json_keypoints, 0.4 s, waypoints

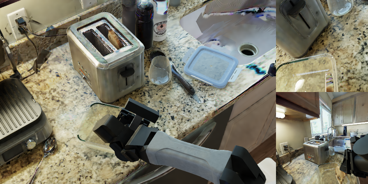R 325 30 106, 67 -53 -52, -74 -56 -38, 38. Camera -186 355 1025, 51 -38 -77, -60 -80 0
{"arm": {"points": [244.9, 93.5, 168.5, 346.9, 46.3, 117.3, 304.1, 13.9, 94.9]}}

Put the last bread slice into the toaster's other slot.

{"arm": {"points": [255.2, 73.5, 147.0, 354.8, 25.8, 92.1, 312.2, -6.8, 72.7]}}
